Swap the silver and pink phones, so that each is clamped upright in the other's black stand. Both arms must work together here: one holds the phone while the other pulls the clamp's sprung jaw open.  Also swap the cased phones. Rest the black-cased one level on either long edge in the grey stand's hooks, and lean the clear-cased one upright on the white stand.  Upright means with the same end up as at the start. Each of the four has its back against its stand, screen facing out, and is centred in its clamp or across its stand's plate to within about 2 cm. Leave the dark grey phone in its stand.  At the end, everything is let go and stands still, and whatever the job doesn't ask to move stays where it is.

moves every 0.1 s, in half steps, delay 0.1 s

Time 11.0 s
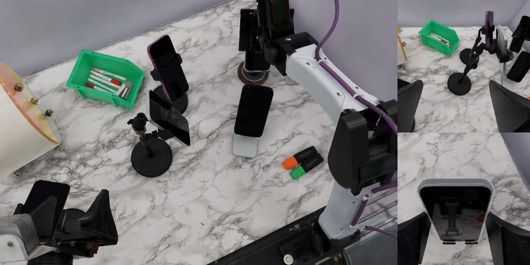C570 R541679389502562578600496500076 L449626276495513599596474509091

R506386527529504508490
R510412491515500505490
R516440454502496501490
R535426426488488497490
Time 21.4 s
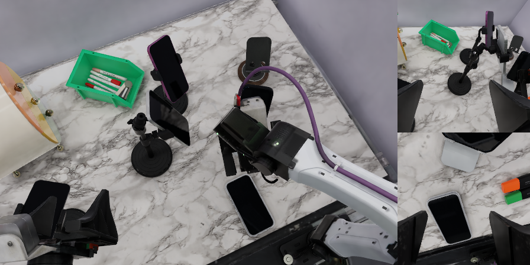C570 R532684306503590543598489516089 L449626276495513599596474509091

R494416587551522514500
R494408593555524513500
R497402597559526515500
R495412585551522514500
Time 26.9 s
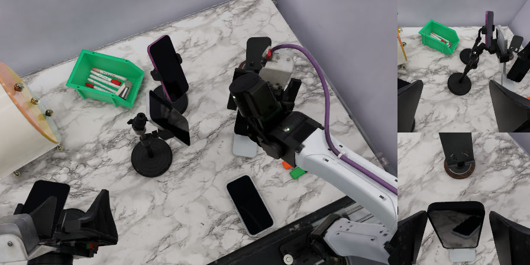C570 R536671343517551584598500481089 L449626276495513599596474509091

R492514499497494501500
R492512499497494501500
R492512499496494500500
R493512497496494500500
R493514497496494500500
R493512497496494500500
R493512497496494500500
R493512497497496501500
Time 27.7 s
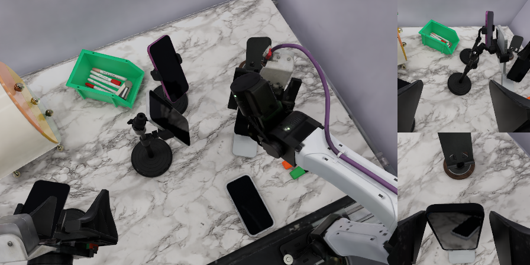C570 R536671344516551584598500481089 L449626276495513599596474509091

R495512498
R496510498
R499510497
R501510498
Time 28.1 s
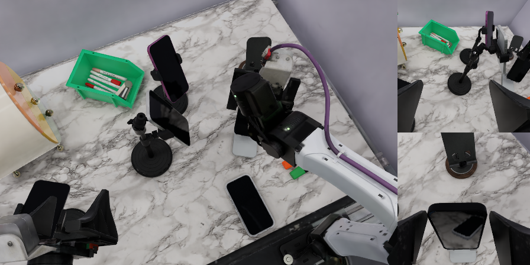C570 R536672344515551584598500482089 L449626276495513599596474509091

R501508498
R502504501
hold
hold
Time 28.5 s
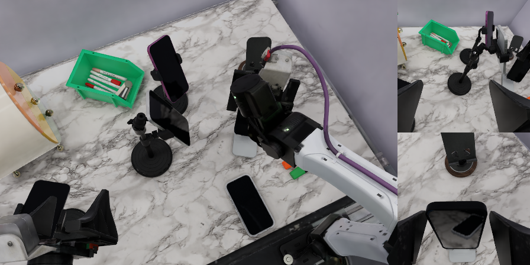C570 R536673343515552584598500483089 L449626276495513599596474509091

hold
hold
R500500500500500500460
R500500500500500500460
R500500500500500500460
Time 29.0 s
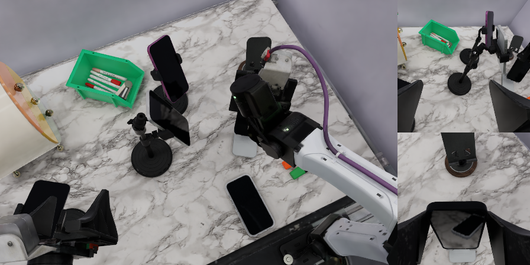C570 R536673343515552584598500483077 L449626276495513599596474509091

R500500500500500500460
R500500500500500500460
R500500500500500500460
hold
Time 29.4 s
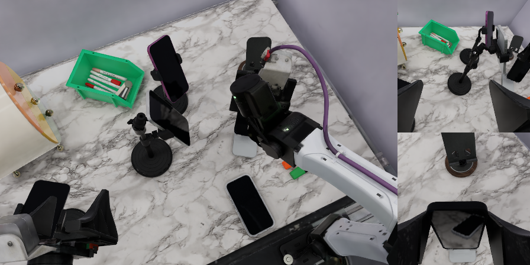C570 R536673343515552584598500483076 L449626276495513599596474509091

hold
R504464511510504507490
R509428519520506515490
R513412519522508519490
R519396517528508521490
R516408489524506519490
R510426463519500517490
R505422465513504530490
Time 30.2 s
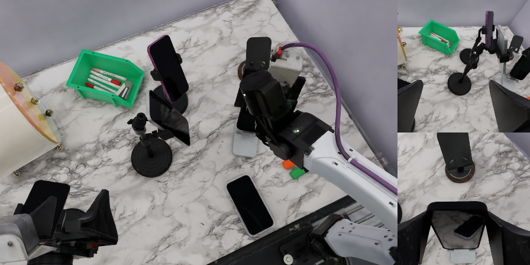C570 R538667343514548587598506481076 L449626276495513599596474509091

R505422474508510541490
R505422493503518552490
R501412507502520560490
R506408527503524567490
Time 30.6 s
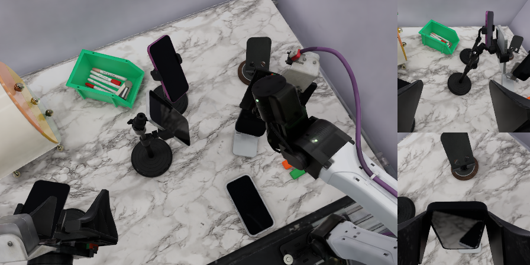C570 R539661339511549586596519478076 L449626276495513599596474509091

R505418537501524568490
R508428545502524569490
R505434553503522567490
R505434563508520567490
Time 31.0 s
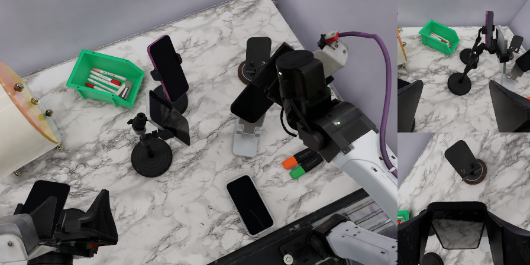C570 R544653346509554583581545462076 L449626276495513599596474509091

R503428573514520567490
R506432586518522567490
R506438595522524569490
R497436575524516554490
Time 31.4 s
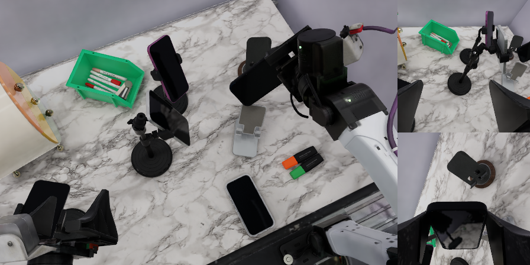C570 R548654354507558581565559452076 L449626276495513599596474509091

R497450571524516550490
R496462568523514547490
R505478572520518548490
R515500581516520548490
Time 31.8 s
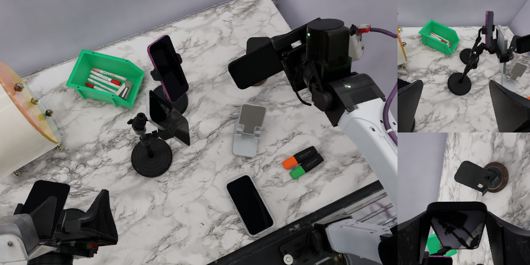C570 R550656363504558581548570447076 L449626276495513599596474509091

R516512582516522548490
R508504571516518544490
R506504570519518546490
R506502570520520548490
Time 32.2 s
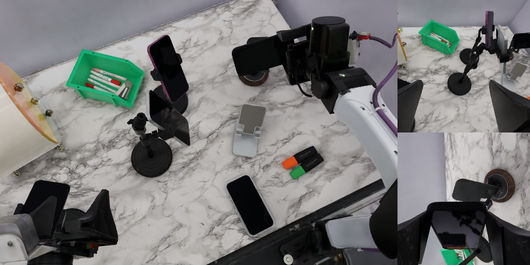C570 R554666372504561579530575440076 L449626276495513599596474509091

R505488559522516540490
R506494555520516539490
R507496549519516541490
R505502544520512533490
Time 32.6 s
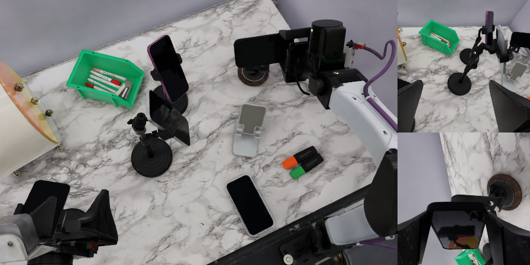C570 R556673378503562579513578438076 L449626276495513599596474509091

R504510537517508525490
R499496528517504516490
R493484525519502513490
R493474525519502511490
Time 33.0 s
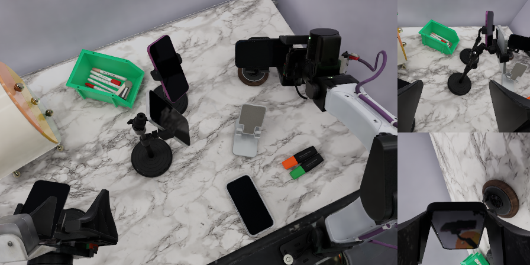C570 R558683380502563578505577437076 L449626276495513599596474509091

R494476524517500510490
R495478522516500509490
R494478519514500508490
R494478519514500508490
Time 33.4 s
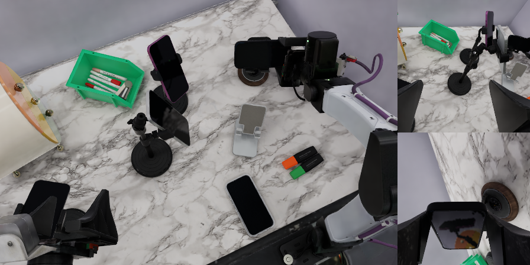C570 R558685380502562578504578438076 L449626276495513599596474509091

R494478519511500509490
R494474519512500507490
R494474513508500506490
R496474509507500503490
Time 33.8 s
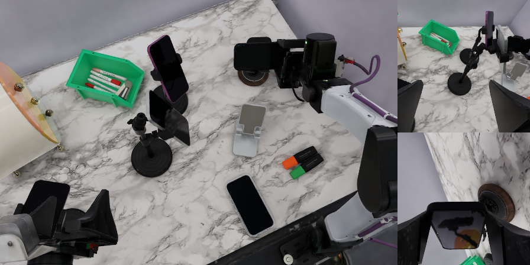C570 R558687380502563577504577437076 L449626276495513599596474509091

R496470509507500503490
R495470511507500503490
R493470510507500503490
R494468513509500504490
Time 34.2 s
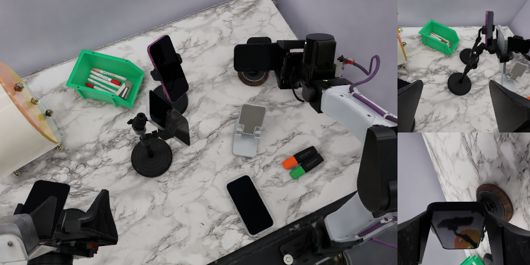C570 R558688380502564577504577436076 L449626276495513599596474509091

R496466514509500504490
R498464514511500505490
R496466514511500505490
R494466515511500505490
R494466513509500504490
R496466514509500504490
R498468514509500504490
R498474510507500503490
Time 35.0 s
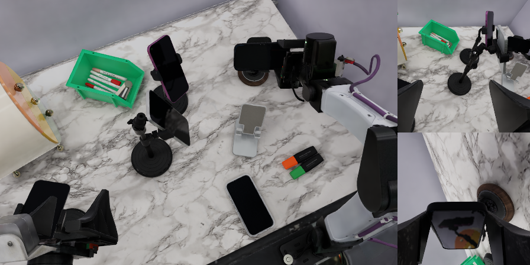C570 R558686381502563577504577437076 L449626276495513599596474509091

R496482505505500502490
R497486501
R500490500
R502490501
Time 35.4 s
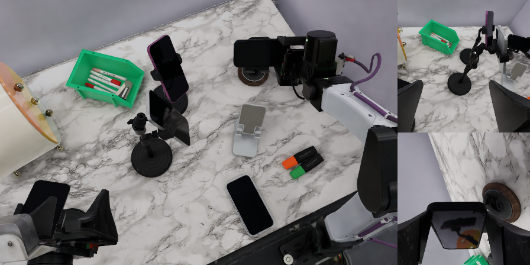C570 R557685381501562578503578438076 L449626276495513599596474509091

R500496500
hold
hold
hold
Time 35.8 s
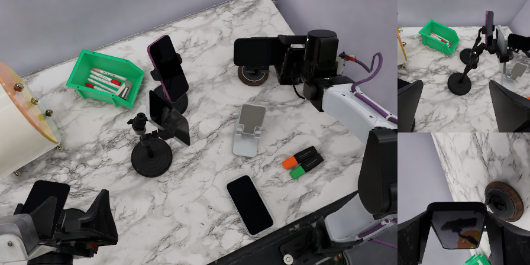C570 R557684381501561579503579439076 L449626276495513599596474509091

R505520498
R508536497496500500490
R506540496
R509554491491498500490
R510568487487500499490
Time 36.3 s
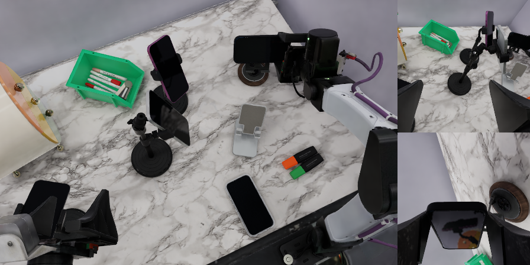C570 R557682383500559581502581441076 L449626276495513599596474509091

R511578481484500497490
R509588475480500496490
R508590473477500497490
R505574478480500496490
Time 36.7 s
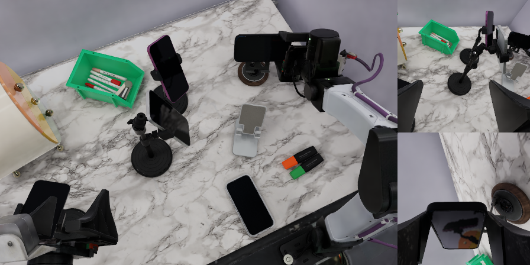C570 R557682383500558581502581442076 L449626276495513599596474509091

R503554484485500495490
R503552484486500496490
R503552484486500496490
R505552485485500495490
R505552485485500495490
R505552483486500498490
R503552484486500498490
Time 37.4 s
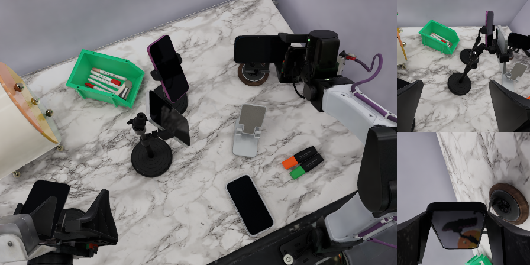C570 R557683383500559581502581441076 L449626276495513599596474509091

R503550484486500498490
R503540484488500497490
R501524487492500499490
R501510494
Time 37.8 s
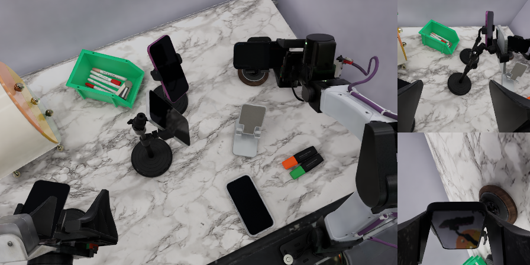C570 R558689381500563578502578437076 L449626276495513599596474509091

R502504496
R502504496
R502504496
R502502496
hold
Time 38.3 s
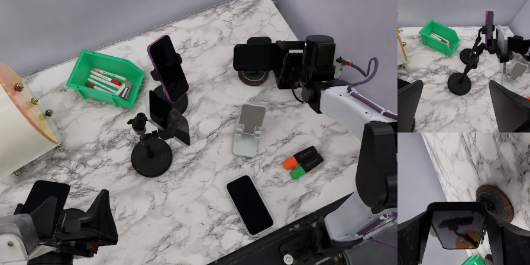C570 R558690381500564577502577436076 L449626276495513599596474509091

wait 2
R503514493495500498490
R505528485489500495490
R505530485489500495490
R505528485488500497514
R505528485490500498514
R505528485490500498514
